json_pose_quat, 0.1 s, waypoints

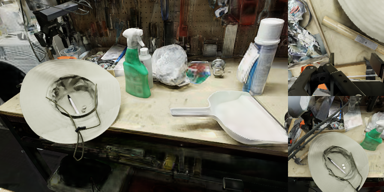R 609 -22 172, 7 -1 -100, -96 25 -7, 63. Camera -21 -613 430, 77 28 -57, 28 -95 -9
{"arm": {"position": [0.609, -0.022, 0.172], "rotation": [0.025, -0.611, 0.791, -0.027], "gripper": 0.063}}

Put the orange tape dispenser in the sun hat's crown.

{"arm": {"position": [0.657, 0.004, 0.153], "rotation": [0.039, -0.642, 0.765, -0.038], "gripper": 0.080}}
